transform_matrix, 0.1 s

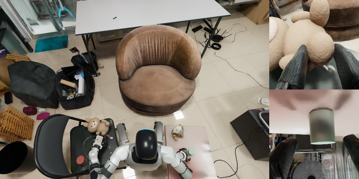R 69 -379 347, 25 -68 -69, 95 32 3, 64. L 143 315 544, 92 -17 -36, -24 -96 -16, 29. Camera -171 46 1637, 56 3 -82, 5 -100 -1
right matrix: -0.200 0.947 0.250 0.069 0.660 0.319 -0.680 -0.379 -0.724 0.029 -0.689 0.347; gripper: 0.064
left matrix: 0.314 -0.239 0.919 0.143 -0.229 -0.958 -0.171 0.315 0.922 -0.157 -0.355 0.544; gripper: 0.029

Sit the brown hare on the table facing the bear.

right matrix: -0.156 0.960 0.233 0.071 0.790 0.263 -0.554 -0.356 -0.593 0.098 -0.799 0.359; gripper: 0.049
left matrix: 0.198 -0.369 0.908 0.152 -0.369 -0.886 -0.280 0.285 0.908 -0.280 -0.312 0.546; gripper: 0.000
